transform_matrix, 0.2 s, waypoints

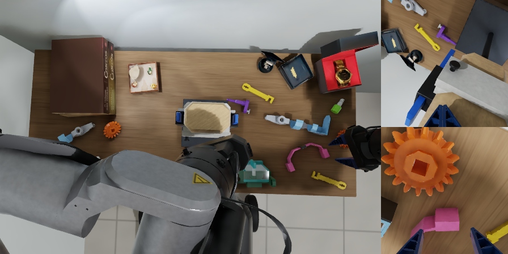R 272 -402 54, -10 24 -97, -92 -39 0, 43. L 300 -37 340, 31 -27 -91, -29 89 -36, 0. Camera 292 5 858, 6 4 -100, 1 -100 -4
right matrix: 0.372 -0.923 -0.099 0.272 -0.891 -0.385 0.241 -0.402 -0.260 -0.002 -0.965 0.054; gripper: 0.043
left matrix: -0.906 -0.288 0.309 0.300 -0.374 0.888 -0.267 -0.037 -0.198 -0.357 -0.913 0.340; gripper: 0.000

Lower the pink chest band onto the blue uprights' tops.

right matrix: 0.371 -0.923 -0.100 0.271 -0.891 -0.384 0.242 -0.400 -0.262 -0.001 -0.965 0.047; gripper: 0.044
left matrix: -0.905 -0.289 0.311 0.300 -0.375 0.887 -0.268 -0.037 -0.198 -0.359 -0.912 0.340
